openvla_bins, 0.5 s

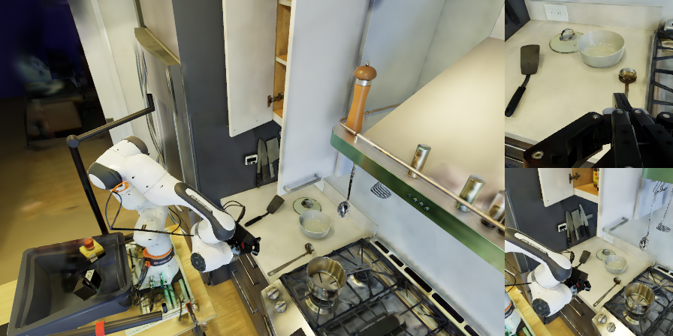R 24 309 1277, 61 -3 79, 70 49 -52, 0. Camera 1290, 0 -81 -59

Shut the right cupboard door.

149 63 64 135 140 113 0
